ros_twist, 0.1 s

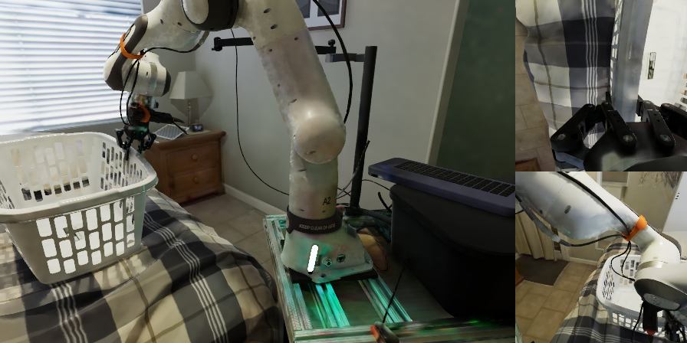R 522 -400 201, 24 8 -97, 78 57 24, 34. Camera 188 656 513, -9 -94 -34, -100 9 0

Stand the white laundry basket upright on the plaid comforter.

twist: {linear: {x: 0.002, y: 0.002, z: -0.025}, angular: {x: 0.00, y: 0.00, z: 0.00}}
gripper: {position: 0.000}
